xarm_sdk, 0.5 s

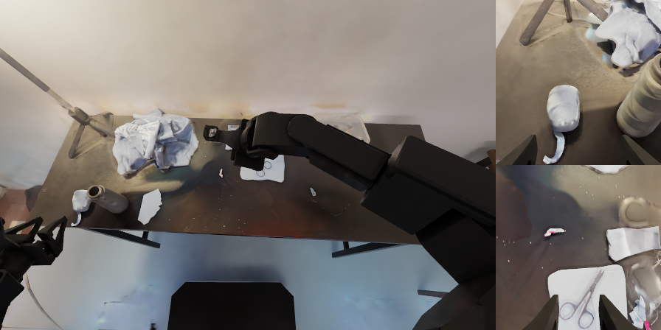R 501 -63 155, 26 39 -88, 96 -15 22, 26. L 333 370 127, 86 2 -50, 3 -100 0, 55. Camera 229 -97 659, 43 2 -90, 1 -100 -2
right.set_servo_cartesian([500.7, -63.1, 154.6, 165.9, -24.4, 87.2])
right.set_gripper_position(222)
left.set_servo_cartesian([333.0, 369.8, 127.1, 179.5, -59.8, 2.1])
left.set_gripper_position(465)

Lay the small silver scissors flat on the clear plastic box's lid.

right.set_servo_cartesian([506.5, -77.3, 106.5, 171.2, -35.6, 70.7])
right.set_gripper_position(224)
left.set_servo_cartesian([307.7, 356.8, 149.7, 180.2, -60.1, 0.3])
left.set_gripper_position(474)
